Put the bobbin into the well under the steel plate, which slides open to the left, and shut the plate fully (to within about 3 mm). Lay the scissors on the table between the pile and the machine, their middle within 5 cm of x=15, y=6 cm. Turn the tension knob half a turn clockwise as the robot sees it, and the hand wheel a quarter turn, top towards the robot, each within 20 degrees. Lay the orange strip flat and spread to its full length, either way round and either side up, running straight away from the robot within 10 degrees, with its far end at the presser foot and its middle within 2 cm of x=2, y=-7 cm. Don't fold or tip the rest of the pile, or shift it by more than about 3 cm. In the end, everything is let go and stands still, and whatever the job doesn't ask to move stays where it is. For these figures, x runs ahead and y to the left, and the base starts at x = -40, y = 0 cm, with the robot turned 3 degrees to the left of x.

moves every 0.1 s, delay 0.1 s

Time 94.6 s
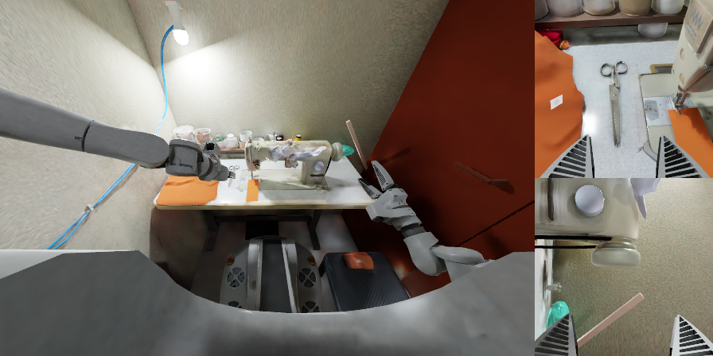C539 R605593381484479597499402479100e629550238 L450610389503571570600501496069e393491295 E500539

hold
hold
hold
hold
hold
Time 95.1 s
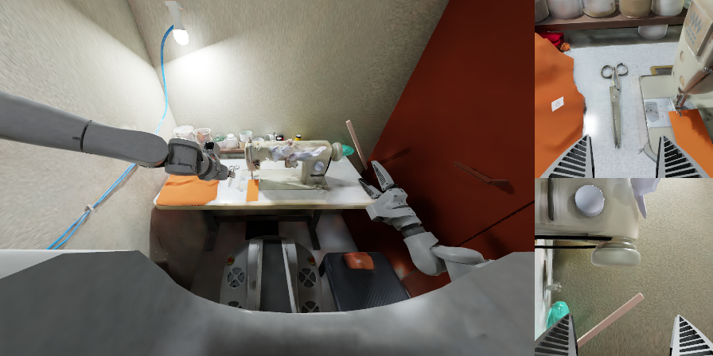C539 R605593381484479597499402479100e629550238 L450609389503571570600501495069e392492294 E500539

hold
hold
hold
hold
hold
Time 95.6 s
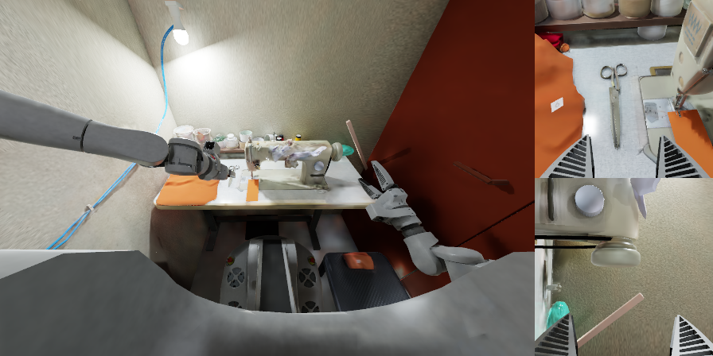C539 R605593381484479597499402479100e629550238 L450609390503571570600501495069e392492294 E500539

hold
hold
hold
hold
hold
